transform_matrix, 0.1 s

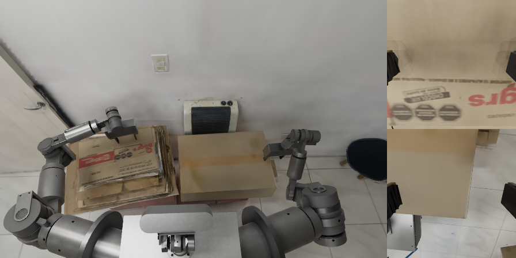R 413 -511 165, 4 4 -100, 9 -99 -4, 90. L 546 334 195, 2 0 -100, 21 -98 0, 96. Camera -105 -32 1431, 50 -2 -87, -3 -100 0
right matrix: 0.995 0.094 0.040 0.413 0.092 -0.995 0.041 -0.511 0.044 -0.037 -0.998 0.165; gripper: 0.090
left matrix: 0.977 0.211 0.017 0.546 0.211 -0.977 0.000 0.334 0.017 0.004 -1.000 0.195; gripper: 0.096

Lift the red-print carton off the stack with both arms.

right matrix: 0.965 0.244 0.100 0.417 0.234 -0.967 0.104 -0.481 0.122 -0.077 -0.990 0.172; gripper: 0.083
left matrix: 0.977 0.212 0.035 0.586 0.211 -0.977 0.009 0.312 0.036 -0.001 -0.999 0.193; gripper: 0.095
